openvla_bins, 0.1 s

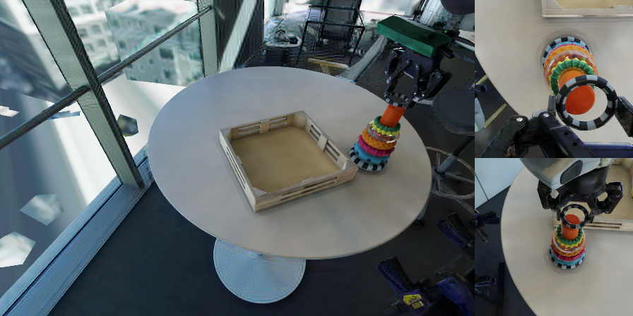R 396 -146 612, -3 70 71, -34 -68 65, 62. Camera 549, 1 -69 -72

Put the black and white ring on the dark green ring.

127 128 128 128 128 127 64
